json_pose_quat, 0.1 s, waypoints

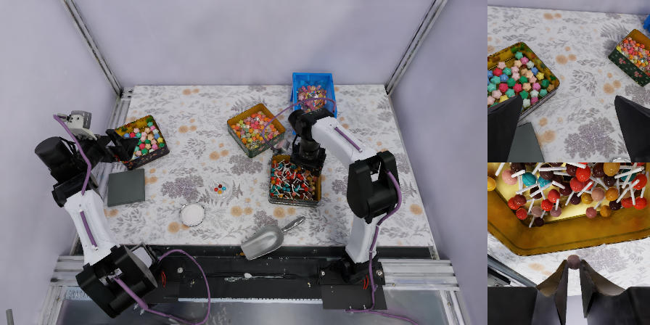R 304 -216 93, -5 -6 -100, 93 -38 -3, 12. L 318 377 268, 93 -29 -21, -23 -94 26, 98. Camera -157 3 960, 50 2 -87, 1 -100 -2
{"right": {"position": [0.304, -0.216, 0.093], "rotation": [0.009, 0.829, 0.558, -0.038], "gripper": 0.012}, "left": {"position": [0.318, 0.377, 0.268], "rotation": [0.176, 0.778, -0.013, 0.603], "gripper": 0.098}}

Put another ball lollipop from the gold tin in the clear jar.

{"right": {"position": [0.304, -0.214, 0.101], "rotation": [0.016, 0.829, 0.558, -0.023], "gripper": 0.006}, "left": {"position": [0.318, 0.376, 0.269], "rotation": [0.173, 0.781, -0.011, 0.600]}}
